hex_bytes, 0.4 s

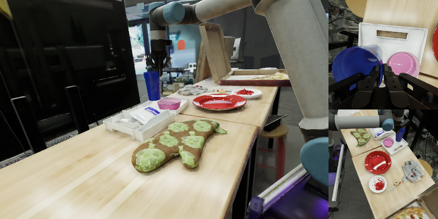R -35 94 853, -8 100 3, 93 8 -35, 6. Camera 280, -3 33 94, 100 10 0

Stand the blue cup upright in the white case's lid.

80380E83D800800800FFF
